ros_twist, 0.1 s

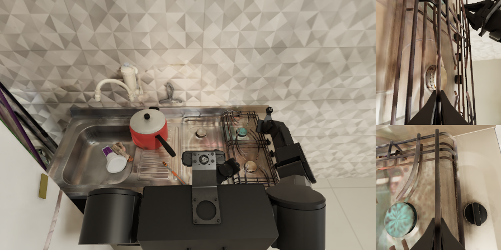R 656 -361 183, 65 18 -74, -2 -97 -26, 6. L 405 -203 194, 59 -66 -46, 2 -56 83, 5. Camera -188 34 1092, 69 0 -72, -1 -100 0

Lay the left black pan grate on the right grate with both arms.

right_twist: {linear: {x: -0.003, y: -0.010, z: -0.007}, angular: {x: 0.00, y: 0.02, z: -0.07}}
right_gripper: {position: 0.020}
left_twist: {linear: {x: -0.005, y: 0.004, z: -0.011}, angular: {x: -0.06, y: 0.08, z: 0.06}}
left_gripper: {position: 0.020}
